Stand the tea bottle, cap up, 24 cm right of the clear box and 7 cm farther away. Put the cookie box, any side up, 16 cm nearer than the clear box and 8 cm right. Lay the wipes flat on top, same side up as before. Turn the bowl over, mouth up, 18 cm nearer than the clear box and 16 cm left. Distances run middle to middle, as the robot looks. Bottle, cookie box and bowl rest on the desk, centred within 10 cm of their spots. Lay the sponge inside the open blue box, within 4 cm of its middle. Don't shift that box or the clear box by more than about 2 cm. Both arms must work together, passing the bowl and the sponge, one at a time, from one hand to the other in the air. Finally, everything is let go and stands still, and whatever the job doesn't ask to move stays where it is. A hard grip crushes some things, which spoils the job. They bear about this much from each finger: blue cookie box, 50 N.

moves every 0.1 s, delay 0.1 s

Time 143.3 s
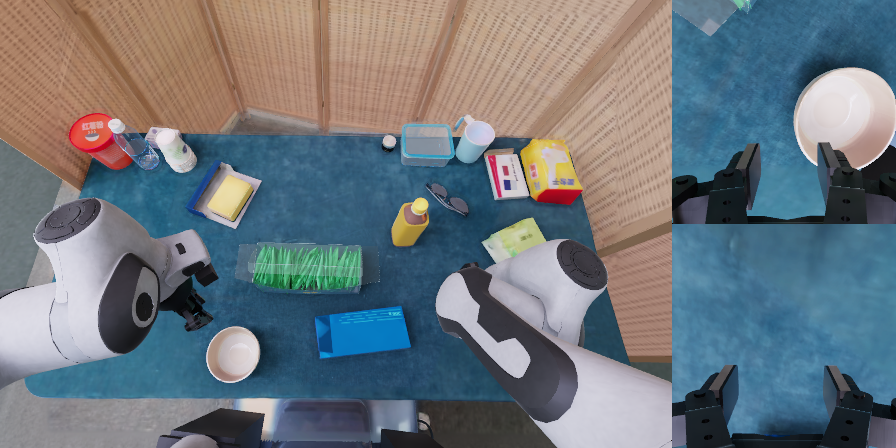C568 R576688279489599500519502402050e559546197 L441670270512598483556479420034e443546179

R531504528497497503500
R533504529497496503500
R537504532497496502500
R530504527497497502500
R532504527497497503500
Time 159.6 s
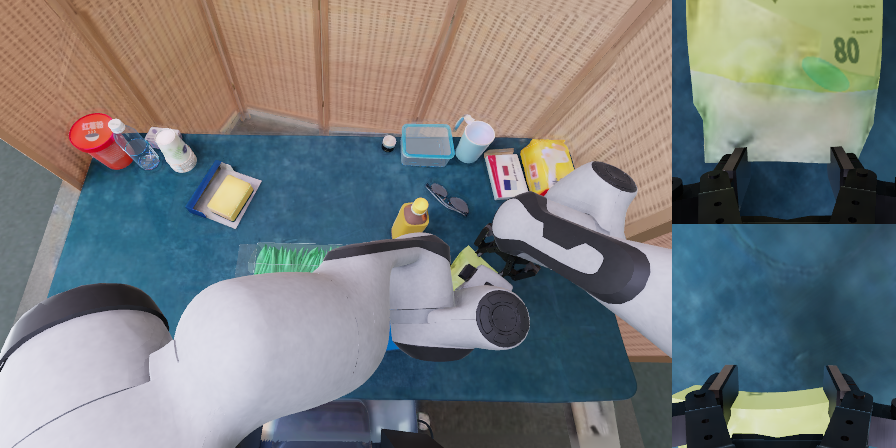C568 R592693299482597484567501426050e581557218 L567692273512598514577500436045e467566237

R498503496 L503499504
R498503497 L503500505
R498503497 L504499505
R499503497 L504499505
R499503497 L504499505
R499503497 L504499505
R499503498 L504499506
R499503498 L504499506
R498503498 L504499506
R498503498 L504499506
R499503498 L504499506
R490498493 L496494503
R481493489 L489489500
R470489482499502500500 L476485495501502499500
R463488476499504500500 L467483491501504498500
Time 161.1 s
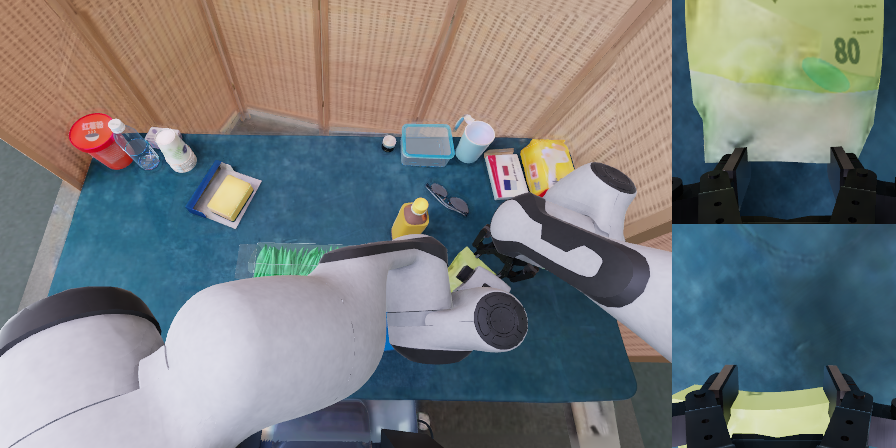C568 R589691298481597484567501426050e579556216 L563691271511599513577500436045e465563235

R469491478499504499500 L474485493501504498500
R469495475499507498500 L471488492502506497500
R468500473500510498500 L469491492502509496500
R471503475500510498500 L472494494502509495500
R467504473500511498500 L468494493502510495500
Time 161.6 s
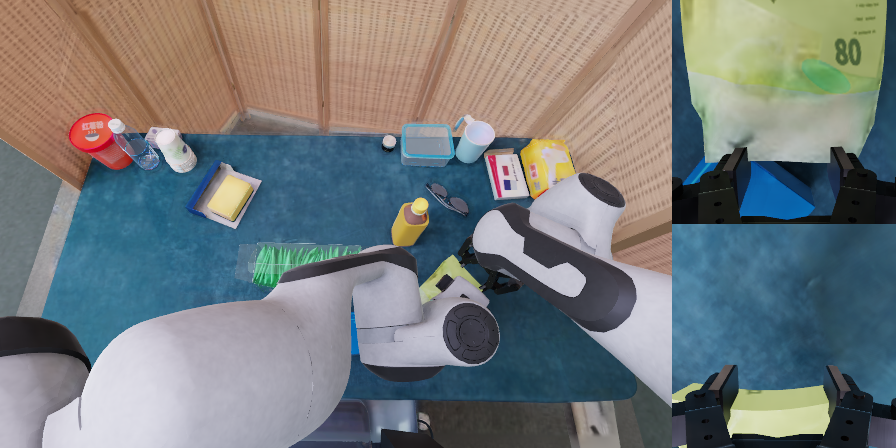C568 R578688289478596485561501421050e571551209 L550689266510599512571501430045e458556228

R465503473500512497500 L466493492502510495500
R468503477500511497500 L471492495502509495500
R466502477501511497500 L469491495502509496500
R463502476501512497500 L467490495503510496500
R467501480501510497500 L472490497503508495500
